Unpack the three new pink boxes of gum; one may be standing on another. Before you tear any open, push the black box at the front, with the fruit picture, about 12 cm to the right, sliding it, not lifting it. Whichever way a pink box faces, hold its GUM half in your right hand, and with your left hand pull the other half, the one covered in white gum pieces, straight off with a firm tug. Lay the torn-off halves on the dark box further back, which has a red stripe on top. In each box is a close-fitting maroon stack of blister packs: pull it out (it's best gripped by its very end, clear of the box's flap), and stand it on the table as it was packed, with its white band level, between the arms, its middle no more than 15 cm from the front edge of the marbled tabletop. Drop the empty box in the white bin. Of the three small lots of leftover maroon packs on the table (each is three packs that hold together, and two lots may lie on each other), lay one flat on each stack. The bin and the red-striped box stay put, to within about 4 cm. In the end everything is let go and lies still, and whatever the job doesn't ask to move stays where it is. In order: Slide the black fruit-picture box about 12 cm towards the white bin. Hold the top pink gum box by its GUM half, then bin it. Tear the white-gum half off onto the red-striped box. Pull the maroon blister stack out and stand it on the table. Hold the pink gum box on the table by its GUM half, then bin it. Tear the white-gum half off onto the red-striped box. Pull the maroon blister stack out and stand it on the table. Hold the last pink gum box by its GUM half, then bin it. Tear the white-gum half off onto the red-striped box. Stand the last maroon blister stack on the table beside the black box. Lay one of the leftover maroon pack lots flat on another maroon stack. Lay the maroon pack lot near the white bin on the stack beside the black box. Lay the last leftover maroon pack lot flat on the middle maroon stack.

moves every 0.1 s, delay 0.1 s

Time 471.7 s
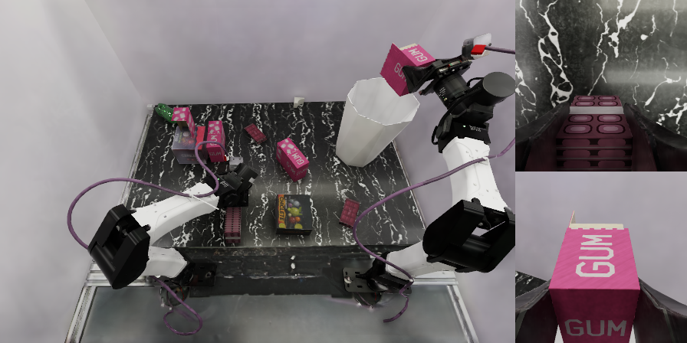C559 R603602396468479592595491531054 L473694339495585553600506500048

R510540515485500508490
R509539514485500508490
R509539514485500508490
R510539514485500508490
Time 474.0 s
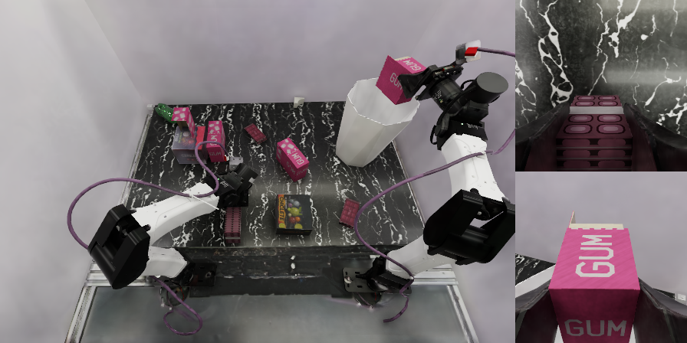C559 R606613399469490595595502531054 L473695338494585553600507500048

R499498499 L501506502502501497490
R500498499 L503504503502501497490
R499498499 L505501505503501496490
L506500506503501495490
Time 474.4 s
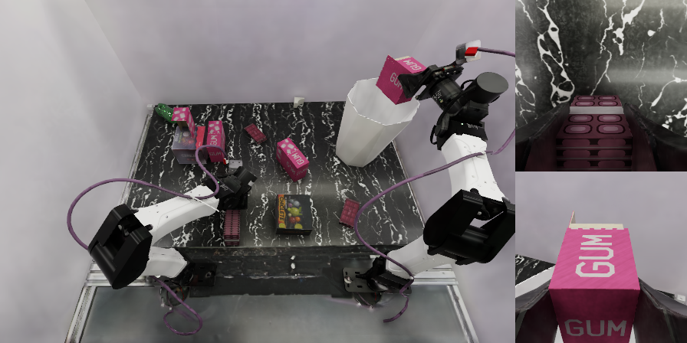C559 R606613399469490595595501531054 L473697338495585553600506500048

L505501506503501495490
R500499499500500500531 L504500505502501496531
R500500500500500501531 L503500503501501497531
R500500500500500501529 L501500500500501498529
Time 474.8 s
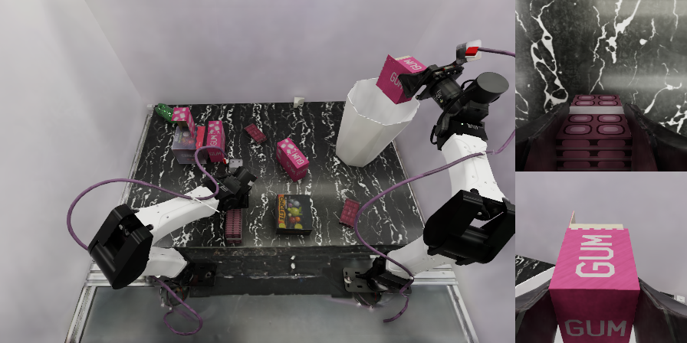C559 R606612399469489594595501531081 L474698339497583555600504500075

hold
R500503501
R500504501
R500504501
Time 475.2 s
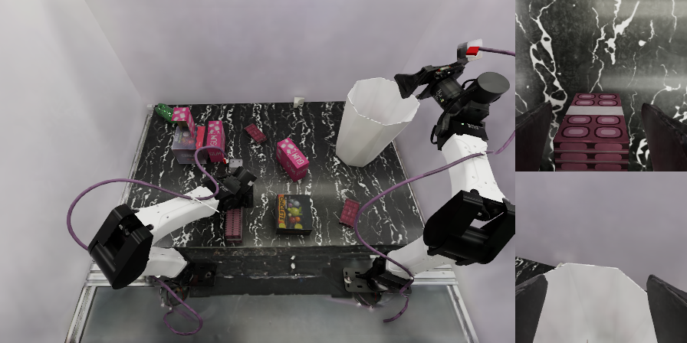C559 R606612399469489594595500531083 L474698339497583555600503500077

R503499490 L501492504
R505494479 L501484508
R493499472499500501509 L501479512
R479508469498500501509 L503475513
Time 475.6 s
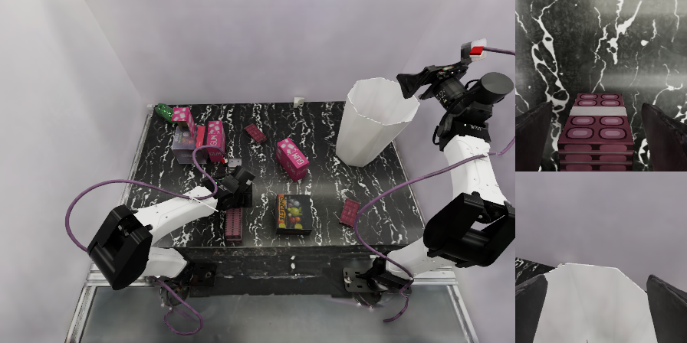C559 R607609395470487595595499530086 L473696341498584555600503500077

R467519474497499501507 L503475512
R464524480497499501500 L497481514501502501500
R465527484497501501500 L492486518502501502500
R467527485497502501500 L489488523504501502500
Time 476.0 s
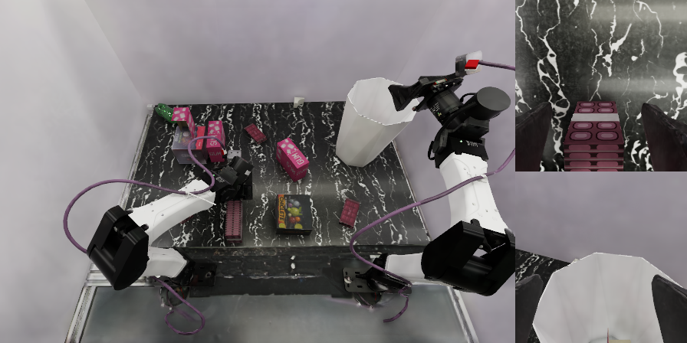C559 R595612385467488594594501533092 L473691345498582557600502500077

R478520490498503500500 L494489520504502501500
R478517490499504499500 L493489528507502500460
R477519489500504499500 L491491536509503499460
R471526486499504499500 L486492544512502499460
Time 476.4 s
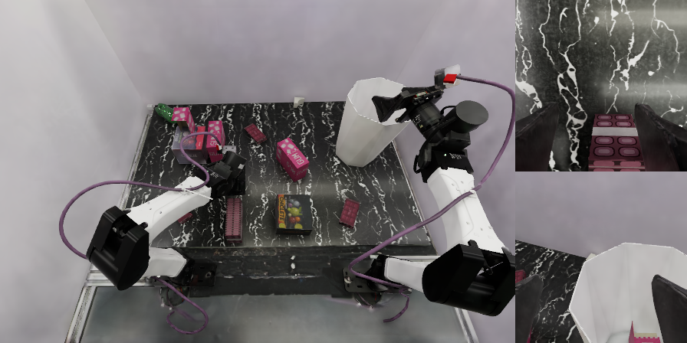C559 R585616380467488594594502533092 L468690351497580560600503501039

R477521490499503499500 L491495536510503499479
R479518490499504499500 L491499535509504500484
R478518490500505499500 L490503534509504500494
R472525486499505499500 L484504540510503501500
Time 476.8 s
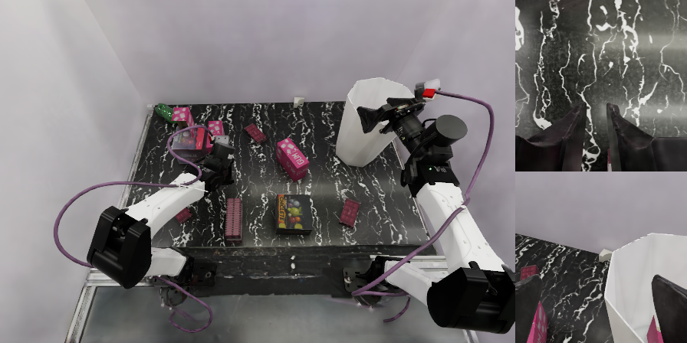C559 R576620375467488594594502534092 L463688361498574568600502501019

R476521490499504498500 L488504533508503501500
R480519491499505498500 L491502533509504500500
R480519491499506498500 L491500534510504500500
R473526487498505498500 L487501538510503500500
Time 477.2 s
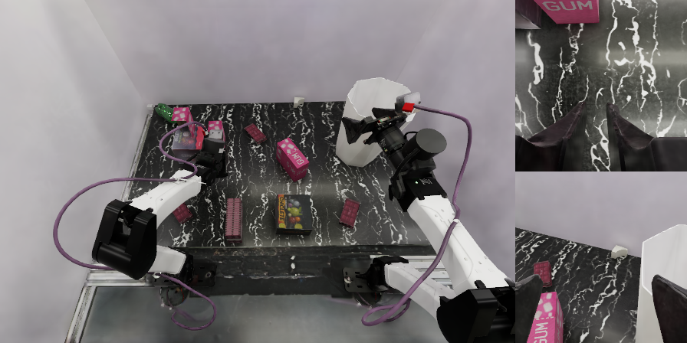C559 R565623369467488593594501534092 L457689370498568573600502501019

R478522490498504498500 L490501532508503500500
R480520491499505498500 L494501528508503500500
R480520491500506498500 L497498525508504499500
R473525487499506498500 L496498526508503499500
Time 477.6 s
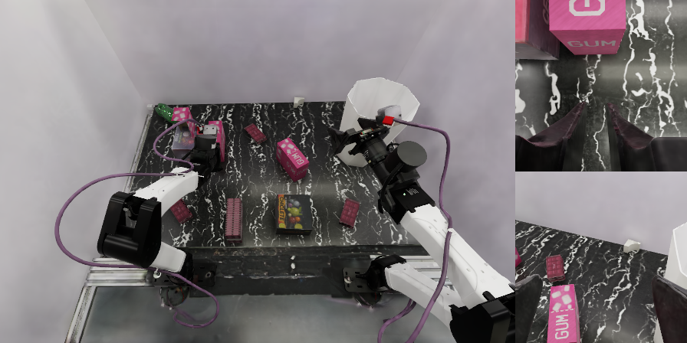C559 R555628364466488593594501535092 L453689378498563578600503501019

R479520490499505498500 L497501520505502499500
R483518491500506498500 L501502514503502499500
R483517491500507499500 L504500509503502499500
R474521486500506499500 L505499508502502499500
